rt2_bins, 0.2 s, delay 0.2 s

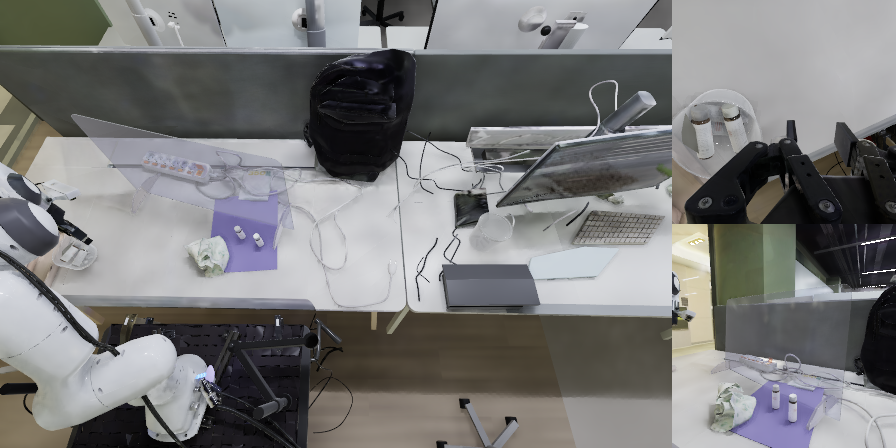R 418 389 155, -14 -14 -98, -41 -89 19, 40. Camera 5 -464 1106, 44 1 -90, 1 -100 -1

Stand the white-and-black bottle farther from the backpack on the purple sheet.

0 127 139 122 130 131 132 153
